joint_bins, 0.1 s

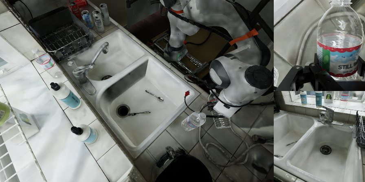R joints -7 28 73 -110 -16 118 18, 274 525 94, -21 9 -97, -77 60 22, 62. Camera 737 434 723, -28 -36 -89, -78 62 0

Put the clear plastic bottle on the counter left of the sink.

132 131 126 130 124 129 128 64
